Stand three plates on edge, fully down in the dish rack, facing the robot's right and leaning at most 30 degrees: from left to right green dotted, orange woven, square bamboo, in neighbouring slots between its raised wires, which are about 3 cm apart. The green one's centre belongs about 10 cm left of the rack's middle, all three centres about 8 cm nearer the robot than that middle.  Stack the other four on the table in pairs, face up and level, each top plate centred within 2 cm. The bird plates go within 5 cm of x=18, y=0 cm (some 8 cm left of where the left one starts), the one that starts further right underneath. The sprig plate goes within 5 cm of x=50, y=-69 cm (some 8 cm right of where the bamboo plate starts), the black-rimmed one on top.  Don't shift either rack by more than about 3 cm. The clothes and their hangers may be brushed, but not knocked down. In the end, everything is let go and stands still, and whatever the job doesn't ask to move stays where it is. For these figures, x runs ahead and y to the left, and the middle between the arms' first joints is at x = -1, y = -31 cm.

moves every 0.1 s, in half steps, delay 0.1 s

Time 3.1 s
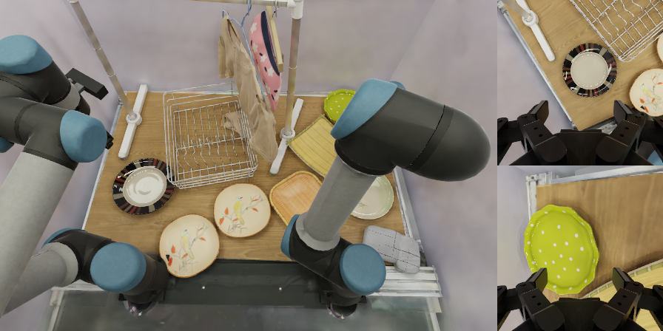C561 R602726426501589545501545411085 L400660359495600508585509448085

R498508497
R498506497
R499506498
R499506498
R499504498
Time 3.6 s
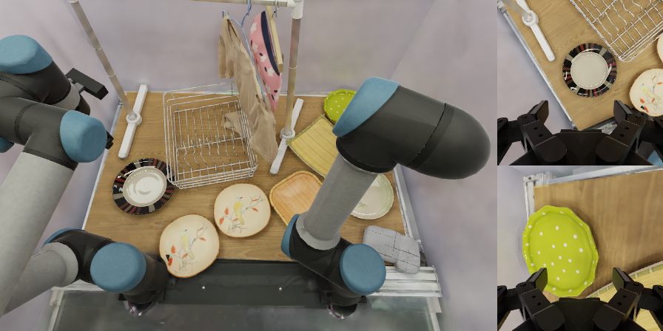C561 R602728426500589545500545411085 L400660359495600508585509448085

hold
hold
R500510500500500500460
R500518500500500500460
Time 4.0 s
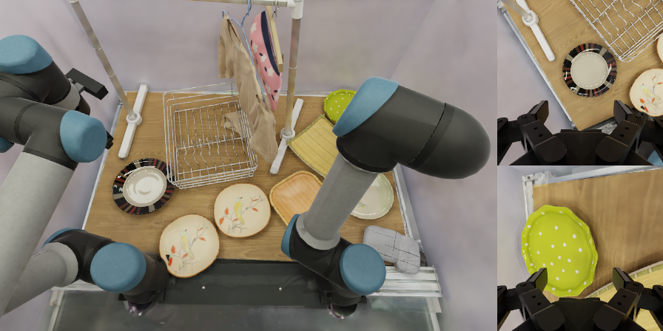C561 R602728426500589545500545411083 L400660359495600508585509448085

R500528500500500500460
R502530499500500500471
R503532501500500500486
R501528502
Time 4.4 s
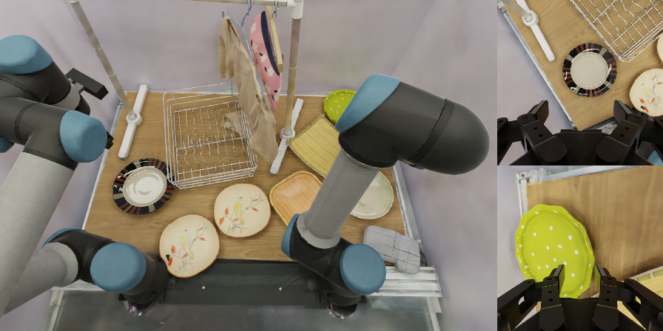C561 R602733426500589545500545411040 L400660359495600508585509448085

R499526503
R499522503
R500520504
R499518507
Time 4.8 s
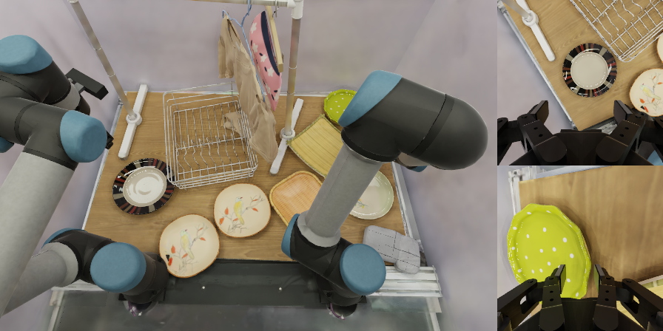C561 R603737426500589545499545411038 L400660359495600508585509448085

R499516507
R498514508
R499512507
R499506507502500499493
